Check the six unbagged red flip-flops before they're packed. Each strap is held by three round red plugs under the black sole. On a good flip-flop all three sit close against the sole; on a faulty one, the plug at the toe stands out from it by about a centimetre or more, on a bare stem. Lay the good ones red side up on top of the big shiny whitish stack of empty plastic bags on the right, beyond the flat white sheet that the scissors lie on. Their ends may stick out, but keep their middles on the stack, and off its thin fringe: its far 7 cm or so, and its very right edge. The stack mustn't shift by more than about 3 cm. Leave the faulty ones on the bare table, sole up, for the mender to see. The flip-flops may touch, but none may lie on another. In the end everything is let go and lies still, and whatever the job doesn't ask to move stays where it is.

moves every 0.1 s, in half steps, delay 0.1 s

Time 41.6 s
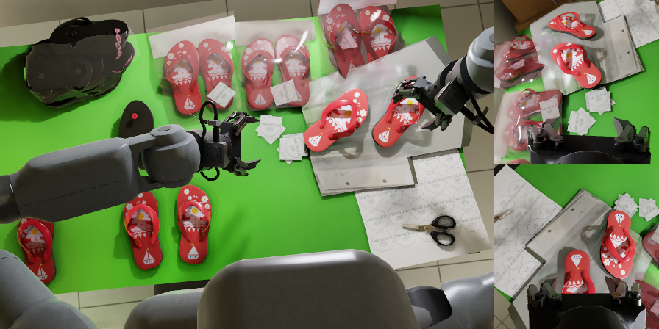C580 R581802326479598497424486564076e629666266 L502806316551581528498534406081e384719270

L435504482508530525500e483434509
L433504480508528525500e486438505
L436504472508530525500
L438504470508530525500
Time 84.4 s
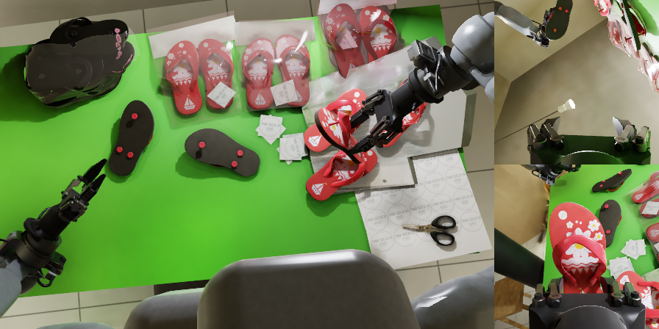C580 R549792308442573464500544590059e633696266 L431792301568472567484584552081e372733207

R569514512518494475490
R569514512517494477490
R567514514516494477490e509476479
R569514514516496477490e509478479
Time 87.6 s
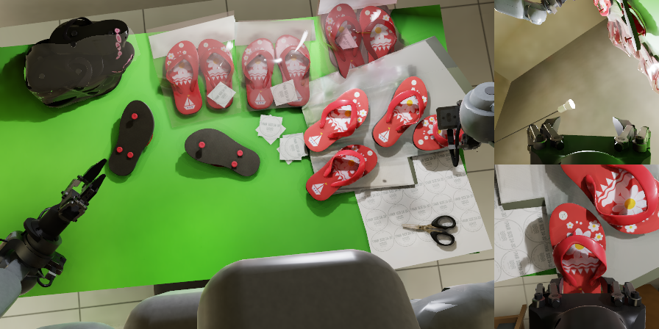C580 R619829325520597515492486599059e637693255 L431792301568472567484584552081e372733207

R500510494
R500506494
R500504496
R500504496
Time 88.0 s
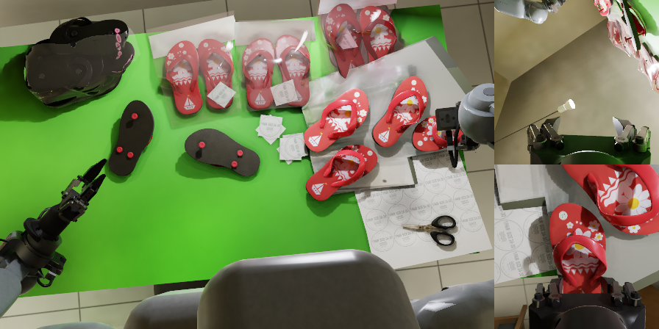C580 R619831325520597515491487599059e637693256 L431792301568472567484584552081e372733207

R502502496
R502502496
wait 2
R502500500500500498518
R500500500500500498519
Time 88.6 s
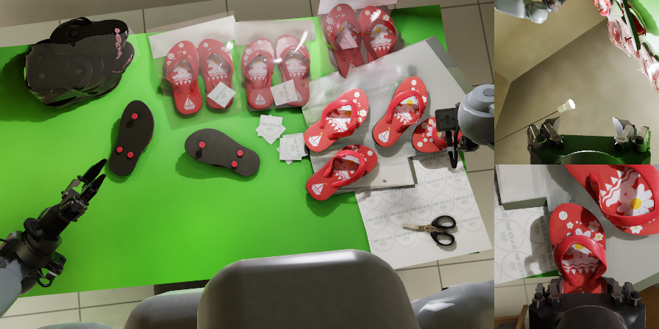C580 R620831324521597515492487599061e637693256 L431792301568472567484584552081e372733207

R498500500500500500515
hold
hold
hold
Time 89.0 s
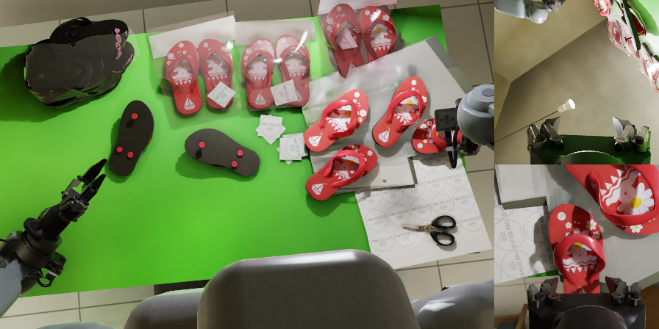C580 R620831324521597515492487599076e637693255 L431792301568472567484584552081e372733207

hold
R500464498
R500428494
R498410498
R496408500
R496408498
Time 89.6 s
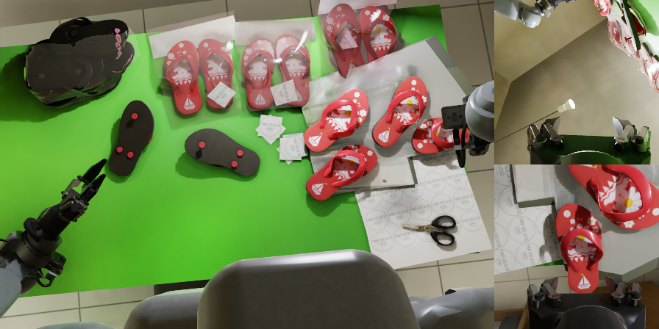C580 R620818322522597513491488599076e639692247 L431792301568472567484584552081e372733207

R498408500
R500444502
R500480506
hold
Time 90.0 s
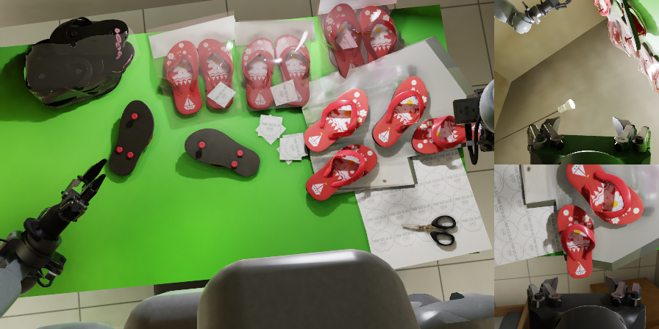C580 R619804322521597515492487599076e641693238 L431792301568472567484584552081e372733207

hold
hold
hold
hold
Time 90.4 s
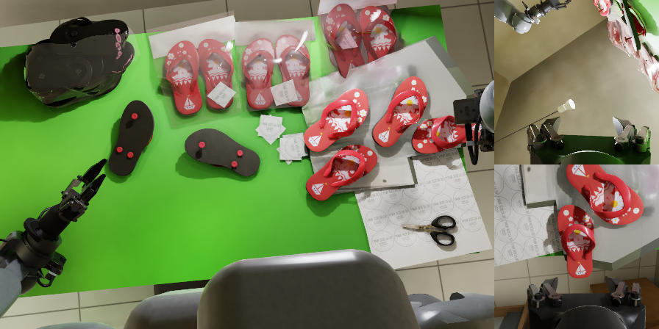C580 R619804321521597515492487599076e641693238 L431792301568472567484584552081e372733207

hold
hold
hold
hold
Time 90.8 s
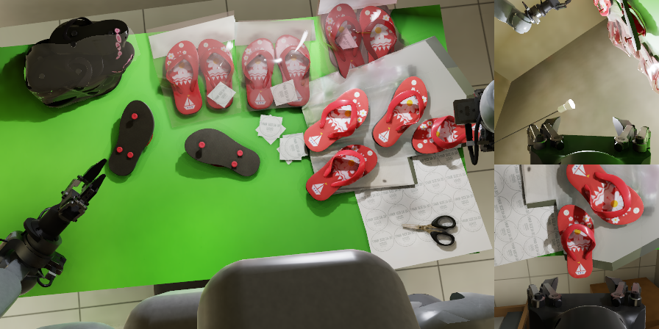C580 R619804321521597515492487599076e641693238 L431792301569472567484584552081e372733207

hold
hold
hold
hold
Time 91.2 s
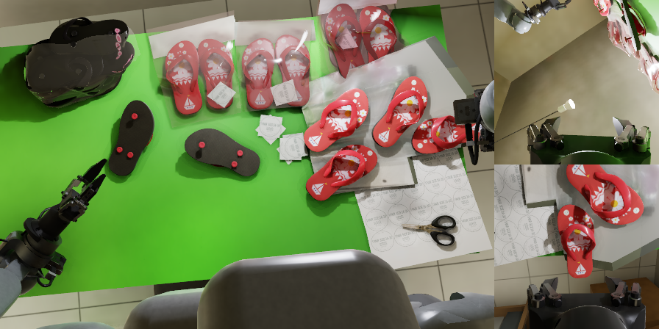C580 R619804321521597515492487599076e641693238 L431792301568472567484584552081e372733207

done
